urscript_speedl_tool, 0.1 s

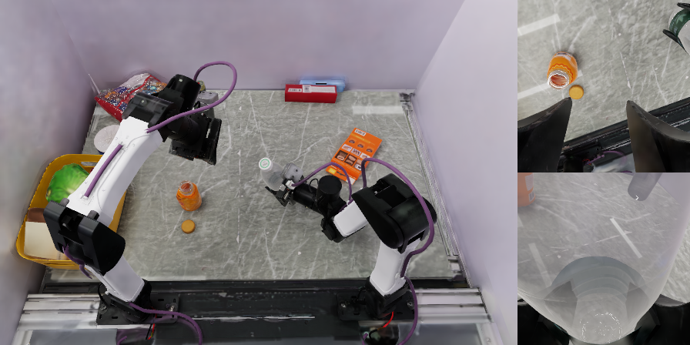R 56 871 517, -83 9 54, 49 -31 81, 46. L -127 716 495, 28 88 38, 94 -16 -32, 60. Camera 961, 1 85 53, 100 -2 0

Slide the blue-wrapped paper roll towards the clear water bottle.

speedl(in_tool([-0.015, 0.050, 0.035, 0.01, 0.11, 0.22]), a=5) # right
rq_move(251) # right
speedl(in_tool([0.025, -0.101, 0.023, 0.11, 0.05, -0.20]), a=5) # left
rq_move(47) # left
